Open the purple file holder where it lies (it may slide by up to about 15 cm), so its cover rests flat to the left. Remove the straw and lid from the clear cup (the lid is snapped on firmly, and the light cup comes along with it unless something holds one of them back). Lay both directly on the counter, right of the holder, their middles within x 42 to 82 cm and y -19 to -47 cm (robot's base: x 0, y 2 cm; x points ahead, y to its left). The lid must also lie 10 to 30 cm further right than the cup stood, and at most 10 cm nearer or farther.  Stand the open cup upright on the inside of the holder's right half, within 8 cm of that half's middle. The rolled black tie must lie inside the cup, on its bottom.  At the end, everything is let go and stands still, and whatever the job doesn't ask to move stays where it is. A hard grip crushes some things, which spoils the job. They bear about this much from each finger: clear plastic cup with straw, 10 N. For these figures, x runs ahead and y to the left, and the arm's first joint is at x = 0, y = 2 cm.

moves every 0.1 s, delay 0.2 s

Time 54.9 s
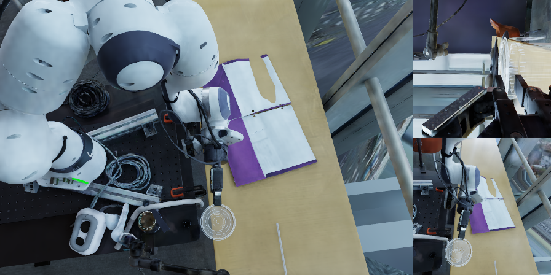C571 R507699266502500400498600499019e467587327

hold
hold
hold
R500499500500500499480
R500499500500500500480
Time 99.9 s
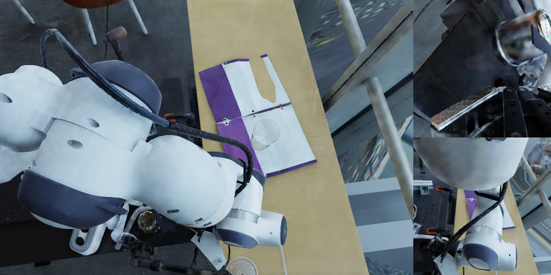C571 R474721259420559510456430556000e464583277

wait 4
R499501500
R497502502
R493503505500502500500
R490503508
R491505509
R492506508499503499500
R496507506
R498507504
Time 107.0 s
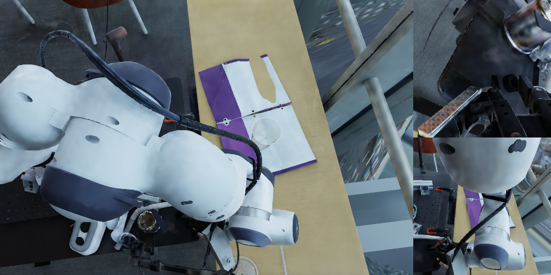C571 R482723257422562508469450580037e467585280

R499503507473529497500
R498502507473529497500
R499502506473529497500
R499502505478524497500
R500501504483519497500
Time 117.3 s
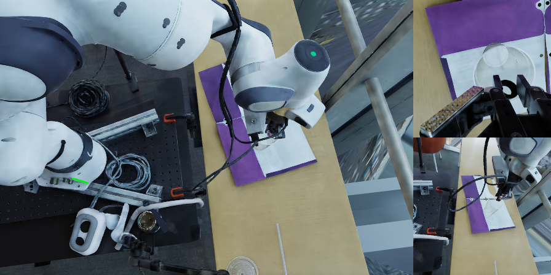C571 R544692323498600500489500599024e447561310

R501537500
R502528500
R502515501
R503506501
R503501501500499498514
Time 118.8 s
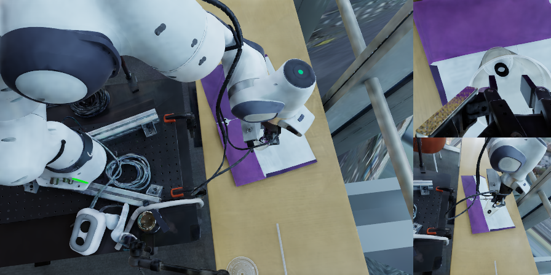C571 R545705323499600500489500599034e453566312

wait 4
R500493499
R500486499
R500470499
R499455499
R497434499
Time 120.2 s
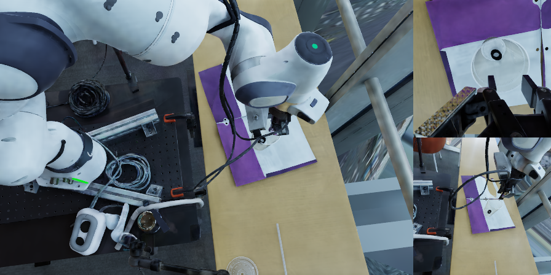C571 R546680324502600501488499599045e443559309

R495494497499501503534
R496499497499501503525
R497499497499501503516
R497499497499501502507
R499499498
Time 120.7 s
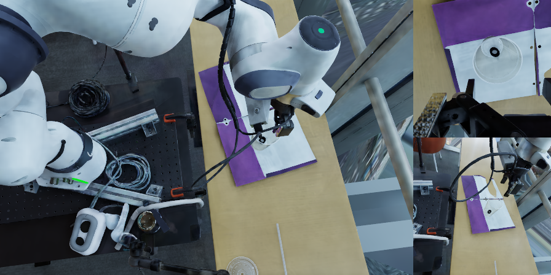C571 R545676324501600501488499599088e438556308

R500498499
R501498500
R501498500
hold
hold
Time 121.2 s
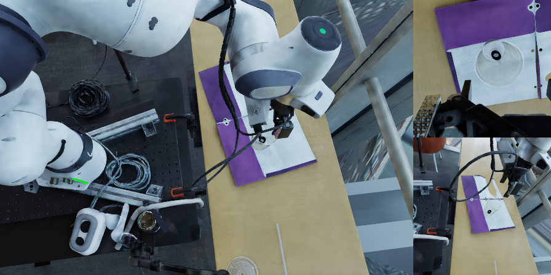C571 R544675323500600500488500599088e438556308

hold
hold
hold
hold
hold
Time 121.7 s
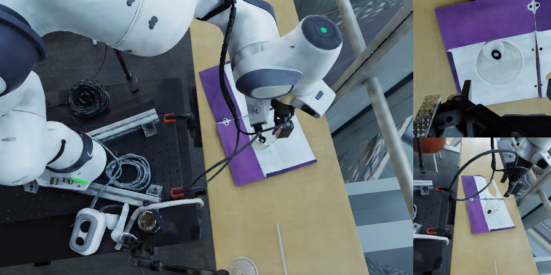C571 R544675323500600500488500599088e438556308

hold
hold
hold
hold
hold
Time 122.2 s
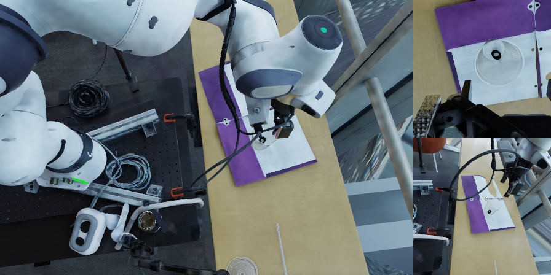C571 R544675323500600500488500599088e438556308

hold
hold
hold
hold
hold
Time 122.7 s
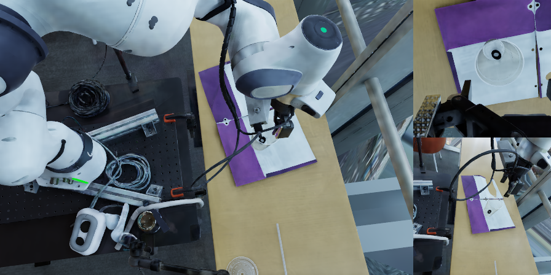C571 R544675323500600500488500599088e438556308

done
